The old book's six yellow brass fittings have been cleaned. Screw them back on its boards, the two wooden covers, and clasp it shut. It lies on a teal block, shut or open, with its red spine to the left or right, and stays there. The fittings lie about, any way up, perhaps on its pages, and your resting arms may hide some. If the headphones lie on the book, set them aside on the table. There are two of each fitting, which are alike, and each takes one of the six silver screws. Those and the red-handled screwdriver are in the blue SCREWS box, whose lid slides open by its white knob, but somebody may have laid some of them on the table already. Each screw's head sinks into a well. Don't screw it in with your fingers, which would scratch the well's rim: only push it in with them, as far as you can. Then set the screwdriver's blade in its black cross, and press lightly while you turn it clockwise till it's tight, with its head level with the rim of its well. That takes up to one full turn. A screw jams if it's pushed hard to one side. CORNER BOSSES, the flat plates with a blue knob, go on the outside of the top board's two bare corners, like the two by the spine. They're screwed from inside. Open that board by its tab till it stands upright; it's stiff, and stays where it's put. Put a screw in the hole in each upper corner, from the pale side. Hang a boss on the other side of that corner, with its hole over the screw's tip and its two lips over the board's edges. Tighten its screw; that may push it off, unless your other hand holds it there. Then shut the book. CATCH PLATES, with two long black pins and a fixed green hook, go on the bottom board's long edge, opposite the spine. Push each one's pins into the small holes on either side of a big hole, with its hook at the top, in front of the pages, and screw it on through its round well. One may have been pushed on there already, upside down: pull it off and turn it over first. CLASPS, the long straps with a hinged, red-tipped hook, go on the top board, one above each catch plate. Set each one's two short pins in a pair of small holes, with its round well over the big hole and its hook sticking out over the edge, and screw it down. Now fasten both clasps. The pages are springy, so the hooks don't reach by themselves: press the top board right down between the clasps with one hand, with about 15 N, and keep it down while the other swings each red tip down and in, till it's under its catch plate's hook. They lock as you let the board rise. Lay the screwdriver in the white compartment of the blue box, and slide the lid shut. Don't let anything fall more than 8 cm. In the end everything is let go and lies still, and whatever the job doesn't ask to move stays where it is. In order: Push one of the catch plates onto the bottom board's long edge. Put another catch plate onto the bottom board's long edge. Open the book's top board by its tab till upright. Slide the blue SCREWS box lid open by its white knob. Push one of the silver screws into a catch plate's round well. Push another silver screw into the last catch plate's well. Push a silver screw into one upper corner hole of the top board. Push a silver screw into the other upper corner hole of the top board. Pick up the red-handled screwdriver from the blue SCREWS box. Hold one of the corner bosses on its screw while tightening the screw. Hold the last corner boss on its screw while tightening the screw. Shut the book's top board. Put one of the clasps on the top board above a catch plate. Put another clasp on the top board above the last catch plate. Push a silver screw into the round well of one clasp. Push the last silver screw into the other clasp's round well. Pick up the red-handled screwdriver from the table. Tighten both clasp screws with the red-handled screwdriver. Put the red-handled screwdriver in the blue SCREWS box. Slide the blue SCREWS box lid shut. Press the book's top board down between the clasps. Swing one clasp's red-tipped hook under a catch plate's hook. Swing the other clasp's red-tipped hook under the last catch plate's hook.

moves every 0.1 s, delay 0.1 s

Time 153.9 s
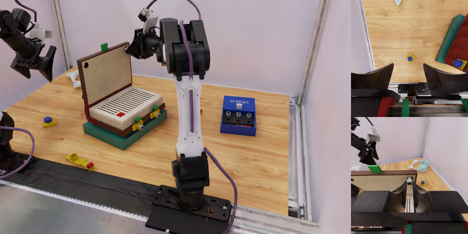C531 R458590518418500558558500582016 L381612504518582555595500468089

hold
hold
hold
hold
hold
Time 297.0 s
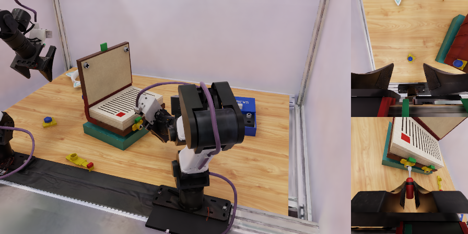C531 R481638460435533569548447570021 L381612504518582555595500469089

R500507496496501496490
R500505497496502496490
R502505499496503496490
R502505499496503496490
R502506499496503496490
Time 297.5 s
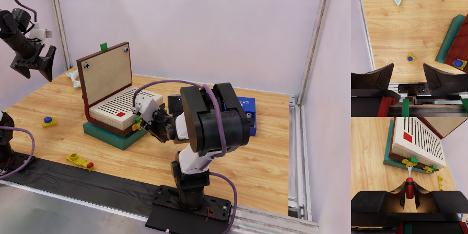C531 R480638459437536569547447571021 L381612504518582555595500469089

R503506498496503496490
R503506498495504496490
R502505499496504497490
R502504500496504497490
R502505500497503498490
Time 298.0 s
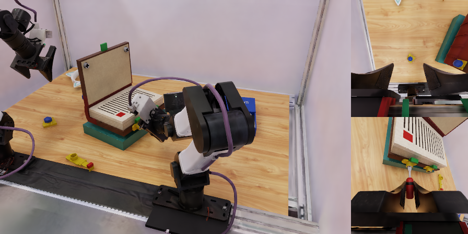C531 R480638460440540570547447571021 L381612504518582555595500469089

R503505500497503498490
R502506499497502499490
R501504499
R501504499
R501503499
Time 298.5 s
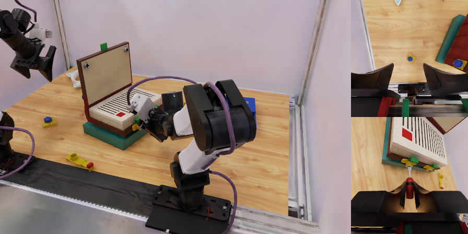C531 R480639460442542570548448571021 L381612504518582555595500469089

R500502499
hold
R499502500
hold
R500502500
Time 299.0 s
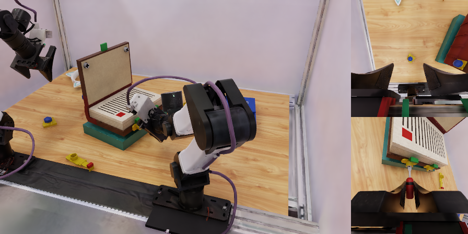C531 R480639460442542570548448571021 L381612504518582555595500469089

R499500500
hold
R499500501
hold
hold
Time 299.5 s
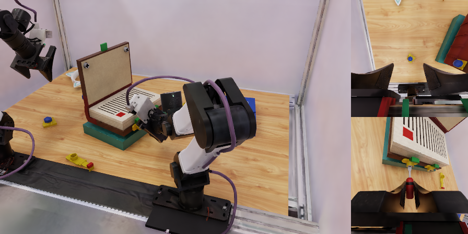C531 R480640460442543570548449571021 L381612504518582555595500469089

hold
R499498501
R499498501
R499498501
R500498501
R500498501
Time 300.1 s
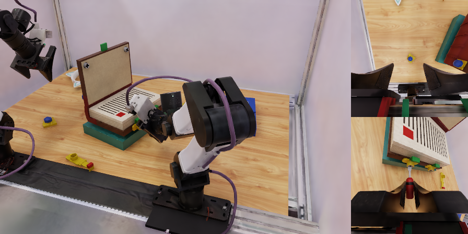C531 R480640460443543570548449571021 L381612504518582555595500469089

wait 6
R499500500
hold
hold
R499501501
hold
hold
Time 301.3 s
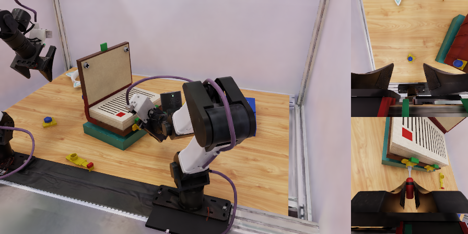C531 R480639460443542570548448571021 L381612504518582555595500469089

hold
R499501500
R498501500
R498501501
R497500502
R497500502
R498501501
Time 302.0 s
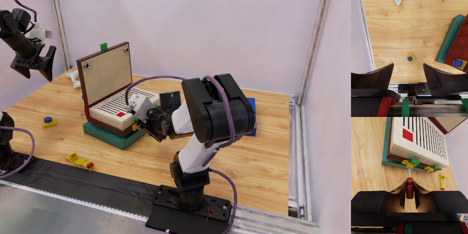C531 R479639461442542570547448571021 L381612504518582555595500469089

R499501501
hold
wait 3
R500502500496500501490
R500502499492500504490
R501502498488500506490
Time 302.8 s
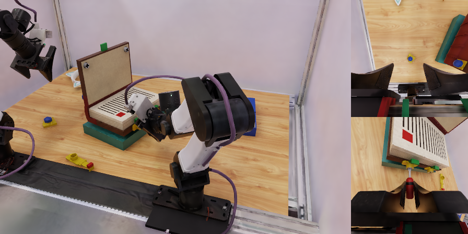C531 R479639461442543570548449571021 L381612504518582555595500469089

R500501495486499508490
R501501495482499510490
R500502494479499512490
R498504495476498515490
R497505495475498516490
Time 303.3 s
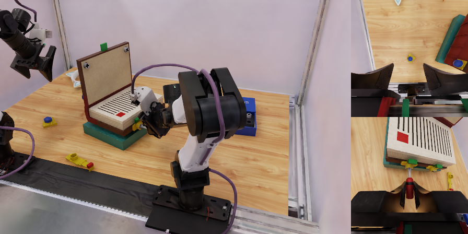C531 R479639462437549561553469579021 L381612504518582555595500469089

R497504495475498517490
R498503494475499516490
R499501493476499516490
R500500493476499516490
R500500493476499517490
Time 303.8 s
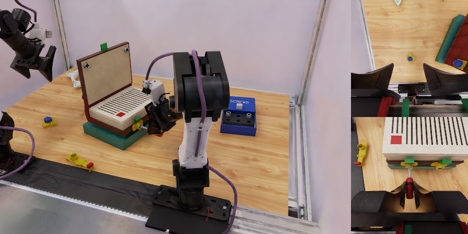C531 R479639462429551548556500583021 L381612504518582555595500469089

R500499493475499517490
R500499493475499517490
R499499493475499517490
R499499493476499517490
R499498493476499517490
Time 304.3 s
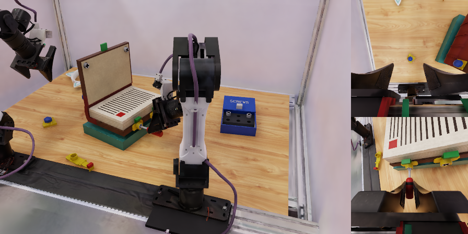C531 R479640462419548534552533578021 L381612504518582555595500469089

R500498494476499517490
R500498494477499517490
R500497494477499518490
R500497494478500517490
R500500500500500500490
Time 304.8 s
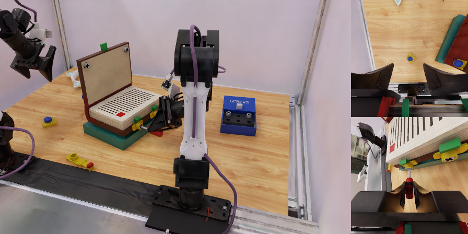C531 R479640463411540521543562566021 L381612504518582555595500469089

R500500500500500500490
R501500499503500498490
R502500500
hold
hold
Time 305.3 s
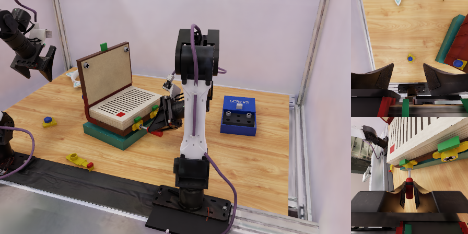C531 R479640463410539520542564565021 L381612504518582555595500469089

R500501498502500498490 L511507509500499499460
R499502496504500496490 L521514517501498499460
R499503494506500494490 L530521525501497499468
R500503495506501494490 L524518521502497499495
R506502493504501496490 L521512527504495498500
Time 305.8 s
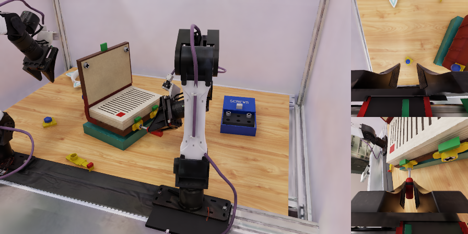C531 R479640463412542522544560567021 L388617508519583553594499467048

R512501491501501499490 L520504534508494497500
R518500489 L526502541509494497500
R516500488 L522500535508495497500
R513500490 L522498538509495497500
R504500488497499502490 L524494542511495497500
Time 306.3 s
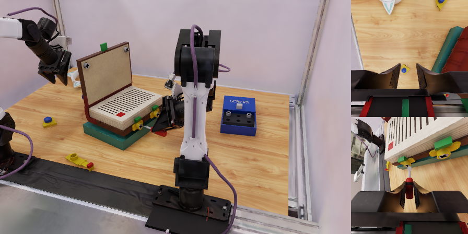C531 R483640463413542525547555569021 L394622517517581556596499472048

R500501486496499502490 L528496547511495497500
R500500487496499503490 L532499548511495497500
R500500487495500503490 L532500548511495496500
R500500488495500503490 L532498547512495496500
R499500489495500503490 L535497547512495496500
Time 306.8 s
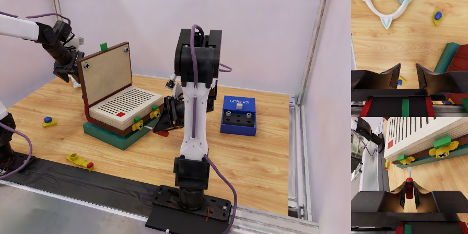C531 R484640462413543524546555570021 L403626529516578560597500474048

R498500491496500503490 L537498545512494496500
R497499494497500502490 L538498543511494496500
R497499496 L539500540510495496500
R498499497 L540500538510495496500
R498499498 L540500536510495496500
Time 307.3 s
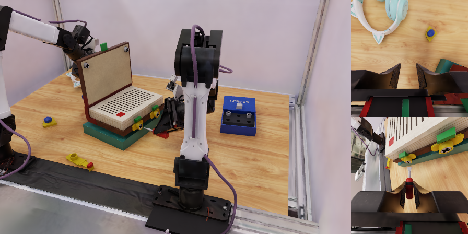C531 R484640460412543523546558568021 L417632543515573566597500477048

R499499499 L542501533509495496500
R499499500 L543501531509495496500
R499498501 L543501530509494496500
R500499501 L541502526508495497500
L536501522507495497500
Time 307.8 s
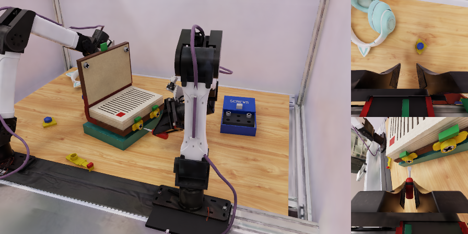C531 R484640459412542522545559567021 L430636551515570570598500479048

L530500519506495498500
L525499516505495498500
L521497514505496498500
L517498510504497499500
L511499509503497499500
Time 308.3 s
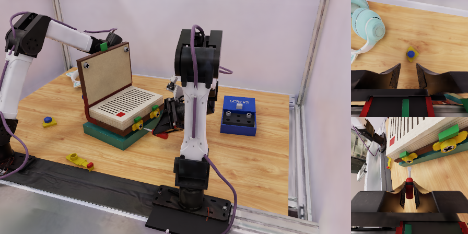C531 R484640459412542522545559567021 L441639556514567573598499482048

L507500510503497499500
L504501511503497499500
L502501512504498499500
L502500514504498499500
L502498514505498499500
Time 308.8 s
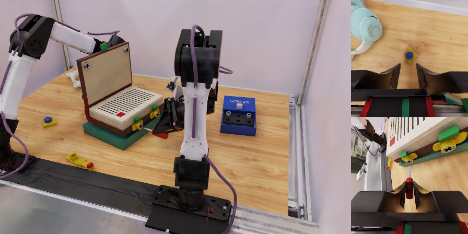C531 R484640459412542522545559567021 L442642558513568572598499482048

L502496512504498499500
L503494510504498499500
L502493510504498499500
L503493510504498499500
L502493509504498499500
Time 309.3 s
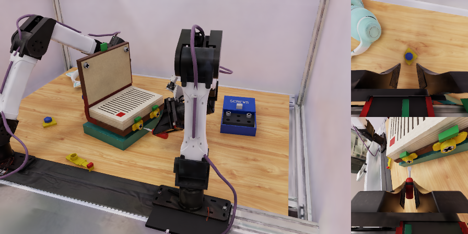C531 R484640459412542522545559567021 L442642558513567573598499483048

L502494508504498499500
L501496505
L500498503
hold
hold
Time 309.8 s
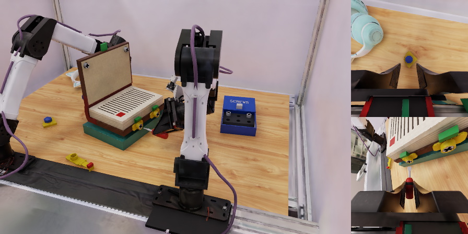C531 R484640459412542522545559567021 L443641560513564575599499484048

hold
hold
L501507503499499501500
L501514507500498501500
L501513507
L500515506
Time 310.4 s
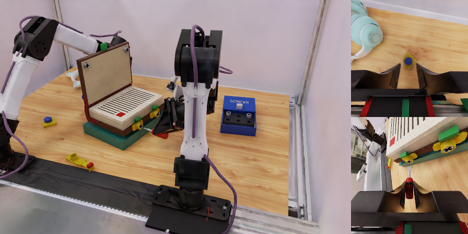C531 R484640459412542522545559567021 L443644562511564576599500485048

L501512506
L502508508501498499500
L501505506
L500505505
L500504505
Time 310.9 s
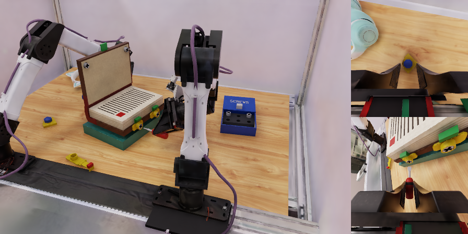C531 R484640459412542522545559567021 L444648564510565576599501486048

L500505506500500499500
L500507506
L499508506
L499505505
L500502503
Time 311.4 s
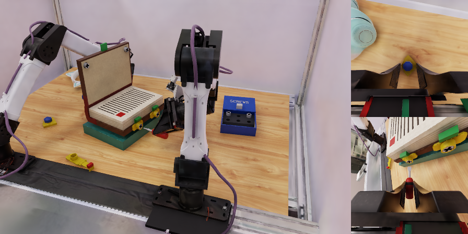C531 R484640459412542522545559567021 L444651566510564576599501487048

hold
hold
hold
R503496496506500495490 L500501500499501500460
R506493491512499490490 L499501500499501500460
R507488492519499486490 L499487499499501500464
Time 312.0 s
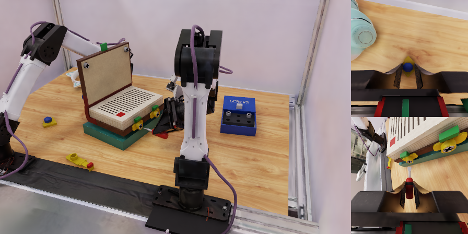C531 R484639458413542524546556569021 L444650566510564576599501487026

R508486497523499482490 L498474497499501500474
R509487503523499481490 L499463490494500494474
R509489508522500481490 L498455483488499488474
R508490512522501481490 L497448478484498483490
R508491514521502481490 L497441476483497480490
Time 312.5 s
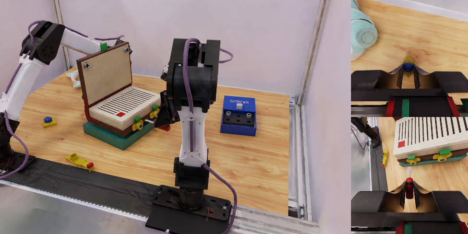C531 R485629458420548537552525582021 L444645565513570571599494488027

R507489518522502481490 L497442473482497478490
R507487523523503481490 L498449469480497478490
R506483528524503481490 L498456466479498479490
R506480532525504481490 L498459465478498479490
R505476536526505481490 L497460464478498479490
